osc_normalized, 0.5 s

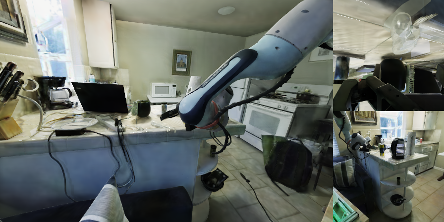R 683 284 70, 81 19 -55, -23 97 0, 81. Camera 134 617 293, 82 -49 -28, -50 -86 4

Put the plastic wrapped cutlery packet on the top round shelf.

[0.181, 0.038, -0.270, -0.017, 0.057, -0.002, -0.73]
